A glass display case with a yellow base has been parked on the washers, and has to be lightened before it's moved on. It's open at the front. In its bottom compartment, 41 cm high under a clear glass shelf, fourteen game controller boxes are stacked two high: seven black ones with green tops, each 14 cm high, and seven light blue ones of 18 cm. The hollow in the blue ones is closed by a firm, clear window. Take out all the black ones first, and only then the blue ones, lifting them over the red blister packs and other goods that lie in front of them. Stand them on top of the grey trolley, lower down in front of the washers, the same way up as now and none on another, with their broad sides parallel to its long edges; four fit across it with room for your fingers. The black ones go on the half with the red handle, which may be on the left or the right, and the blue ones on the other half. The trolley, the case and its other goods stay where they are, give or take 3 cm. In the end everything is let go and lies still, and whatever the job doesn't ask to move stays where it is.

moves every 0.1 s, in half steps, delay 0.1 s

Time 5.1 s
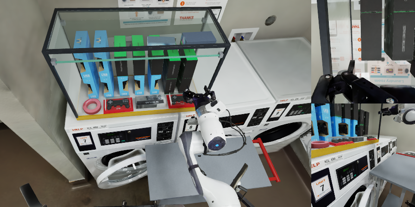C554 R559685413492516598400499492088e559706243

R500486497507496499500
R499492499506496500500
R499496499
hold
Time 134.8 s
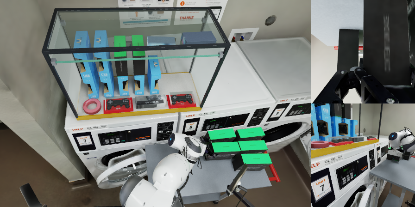C554 R608778365585552508490501600060e504679275

R501522501
R503524503
R504526504
R504526504
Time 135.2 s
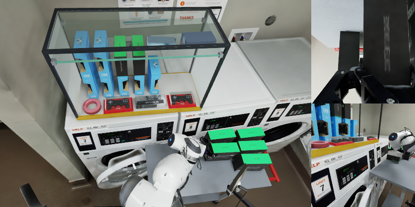C554 R607779364585552508490501600060e504679275

R504526504
R504526504
R504526504
R504526504
R504524504
R504518501
R506512500
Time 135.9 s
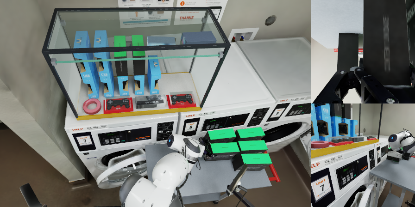C554 R607781365585551508490501599060e504680277

R507504499
R507500499
R507496499
R507496499
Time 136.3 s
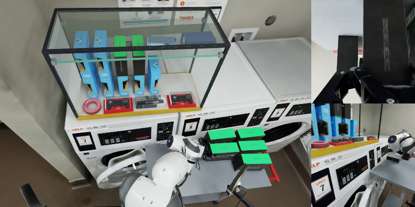C554 R607783365585551508490501599060e504680279

R506496497
R504496499
R504496499
R503496500
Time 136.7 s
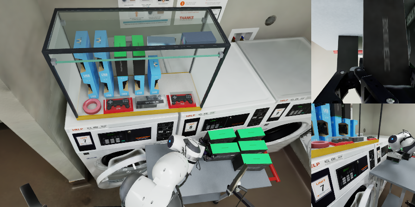C554 R607783365585552508490500599060e504680279

R503496500
R501496499
R500496500
R500496500
R500496500
R500496500
R500496500
R500496500
R500496500500500500514
R499496501500500500514
R499496501500500500514
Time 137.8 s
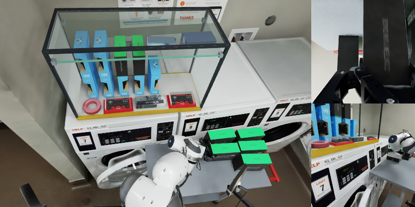C554 R608783365585552508490500600062e504680279

R499496501500500500511
hold
hold
R496500499
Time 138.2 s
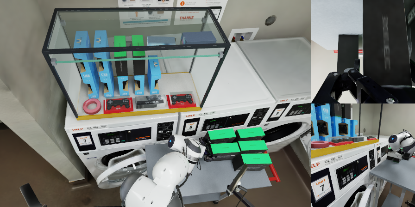C554 R608782365585551508490500600074e504680279

R496500499
R496500499
R496500499
R496500499
R491498497
R487494493
R484492490
R480490486
R474488486
R470486485
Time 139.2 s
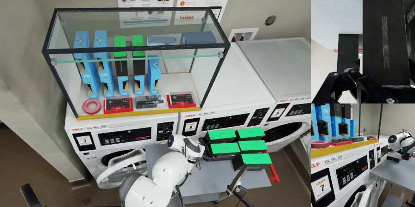C554 R607782365586551508491501600074e504680278

R467484485
R467482485
R464482485
R464482485
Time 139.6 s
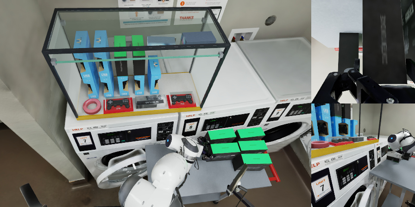C554 R605780365586550508491500600074e504679276

R462482485
R459482485
R450478485
R442472488500500503500
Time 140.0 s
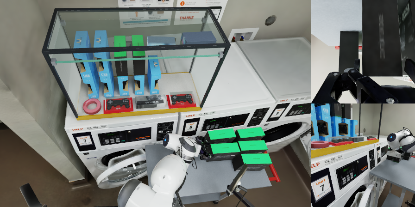C554 R601777365586550508491500600074e504678272

R426466498500504497500
R414460508500506494500
R424468509500506494500
R421468512500508492500
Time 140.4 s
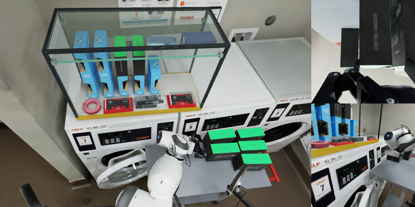C554 R590772367588547506493501600074e502677268

R424468512501510487500
R441472509503510489500
R434464511504508487500
R432458509506508486500
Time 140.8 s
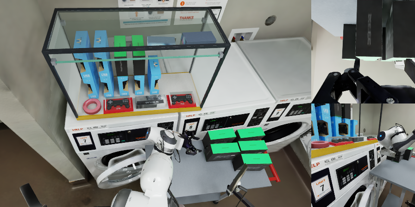C554 R581768368591542502497503600074e500676268

R424452509505510483500
R439462508507508487500
R422450499508504486500
R407438490508504483500
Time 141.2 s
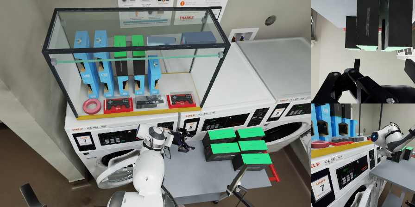C554 R570762369594534499500504600074e497676268

R387420476507500482500
R372410467507494484500
R374406457508488489500
R381404447507482493500
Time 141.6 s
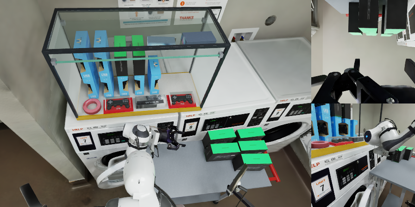C554 R554751368597523499500503600074e496676264

R391400440507476499500
R396396437503472503500
R405388440501464507500
R410382443502458510500
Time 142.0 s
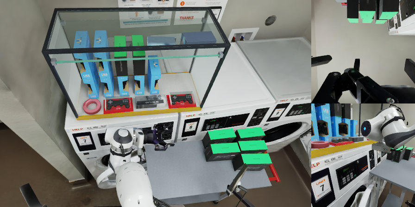C554 R535736362598519509491502600074e501674251

R417378450502452513500
R423374455500448514500e625550362
R433378468499444513500e625560379
R440384484499440513500
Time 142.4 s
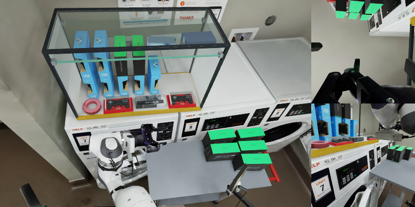C554 R521717356592525529470502595074e513678233

R452394503500438511500
R459400519501438507500
R469408534501438504500
R475416548503440503500
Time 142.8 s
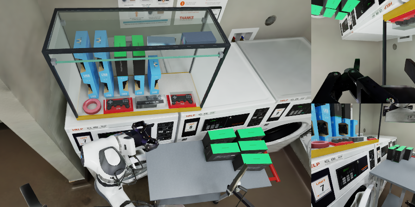C554 R513701355579533552444502583074e527686222

R481424565503440503500
R485426575503440500500
R487432585504440499500
R488436589506442497500
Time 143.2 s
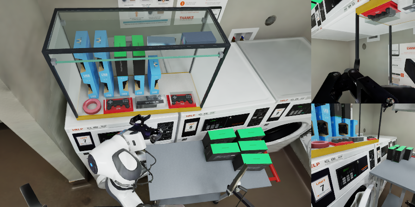C554 R511691364559535572423501563074e537693219

R491450569507456499500
R488456572507460499500
R484456577508458497500
R484458574510462496500
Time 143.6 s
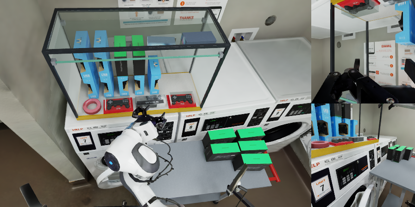C554 R510686375541535584410500544074e545696223

R484460579511462497500
R481460585513462496500
R477462586513462496500
R470464591513464496500
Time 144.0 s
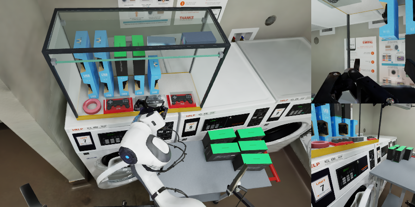C554 R508682387525532591404499527074e549698230

R464466594514466497500
R457466598516466496500
R464470580514474494500
R460472581514478494500
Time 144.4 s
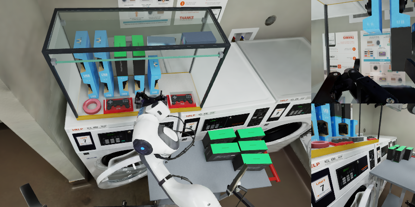C554 R504680399508529595400498509074e554700240

R456472582517480494500
R449472590517480494500e474476581
R457476575514484494500e474476567
R454476578514488494500
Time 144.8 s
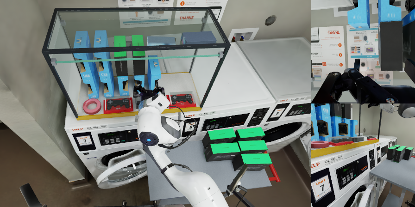C554 R499680410497524597400497498074e554700251

R454474581515488493500
R451476584517488494500
R460478567514492497500
R464478560513494498500
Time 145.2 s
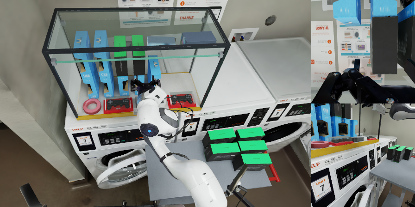C554 R493680421491520598400499491074e552699261

R469478551511496500500
R474478547511496500500
R478480543511498500500
R480478531510498501500
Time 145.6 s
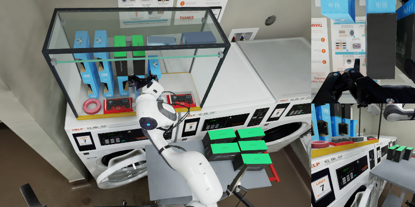C554 R490680428488518598401499488074e550699269

R483478526508500500500
R486478523508500500500
R487480521508500500500
R486482523508500500500
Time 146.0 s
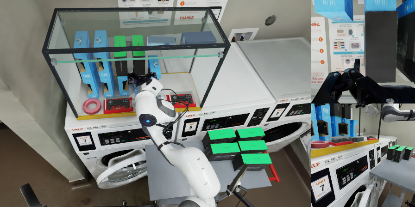C554 R489680432488518598401499488074e548700273

R486482523508500500500
R486480520508500500500
R486480514508500500500
R489478509508500500500
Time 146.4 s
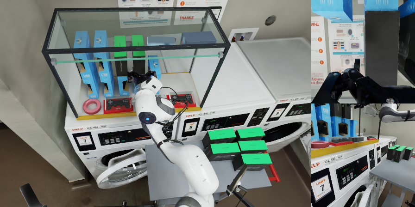C554 R488681435487517598401499487074e548700276

R490478504507500499500
R490478502507500499500
R490480502507500499500
R490480502507500499500
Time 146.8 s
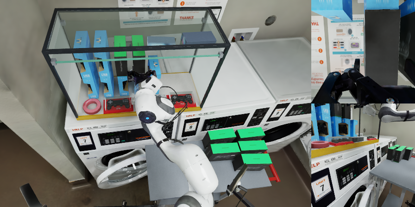C554 R488680436487517598401499487074e547700277

R493484501506500500500
R496490501
R499494501
hold
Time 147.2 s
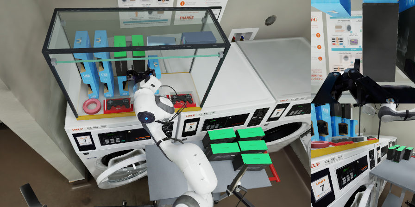C554 R487678436487514598401500487074e546699277

hold
hold
hold
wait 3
R499504507500500500511
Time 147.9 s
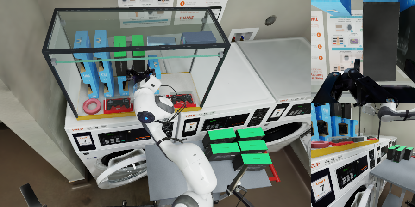C554 R487678436488514598401500487074e545698277

R497506517500502500511
R497508523500502500511
R497506525
R497502523
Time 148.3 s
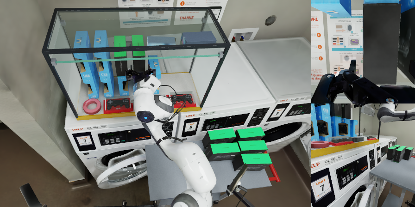C554 R486679438488514598401500488085e545699278

R499500521
R499500518
R502500518
R500500517
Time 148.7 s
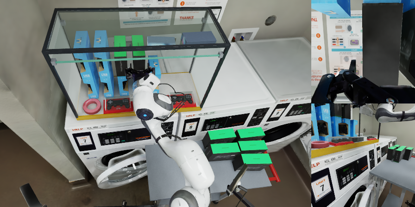C554 R486679441488514598401500488085e544699281

R500500517
R499502518
R499502518
R499502521
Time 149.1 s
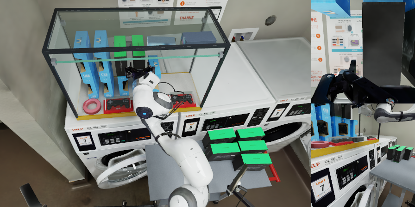C554 R486680443488514598401499488085e543700283

R499502524
R499502527
R500502528
R500502525
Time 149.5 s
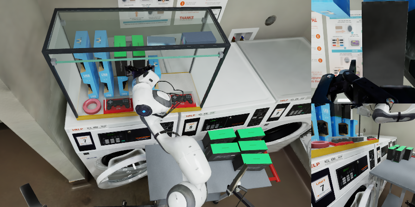C554 R485680446489514598401499489085e542700286

R500502523
R500502523
R500502520
R499504518
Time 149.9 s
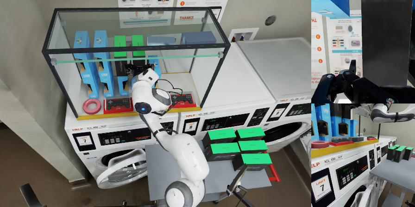C554 R485680449489514598401499490085e540701288

R500504517
R500504514500496497492
R502504510500496497492
R501504507500496497492
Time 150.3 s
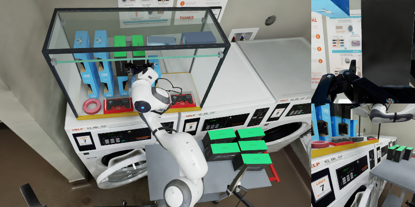C554 R485680451490514599401499490081e539701290

R501504504
R501504504
R501504504
R500504506
